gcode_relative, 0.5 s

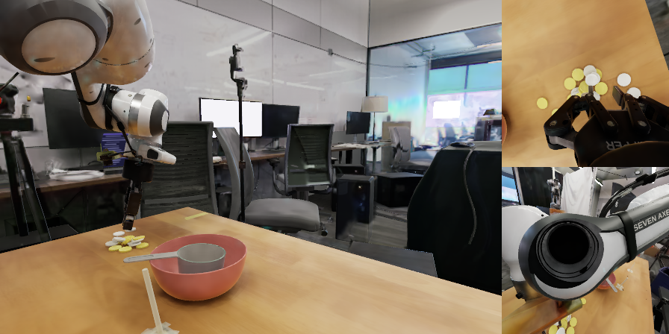R 542 388 41, -28 -1 -96, 31 94 -11, 39. Camera 260 -366 285, 69 71 -14, 72 -69 -2

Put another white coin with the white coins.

G91 G1 X-9.4 Y-3.2 Z-5.9 A-2.5 B-3.7 C-18.7 S38.9
